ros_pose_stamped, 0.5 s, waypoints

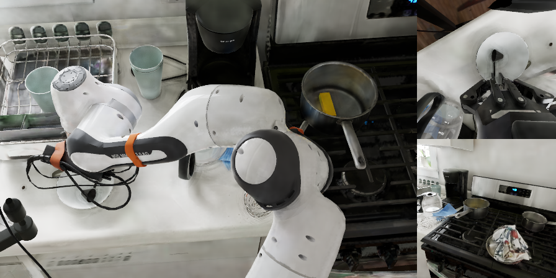R 484 360 51, 1 1 -100, 28 96 2, 18. Camera -202 42 1183, 58 4 -82, 7 -100 0
pose: {position: {x: 0.4836, y: 0.3603, z: 0.0515}, orientation: {x: 0.141, y: 0.990, z: 0.008, w: 0.005}}
gripper: {position: 0.0184}

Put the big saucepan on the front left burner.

pose: {position: {x: 0.4857, y: 0.3587, z: 0.1132}, orientation: {x: 0.139, y: 0.990, z: 0.022, w: -0.023}}
gripper: {position: 0.0176}
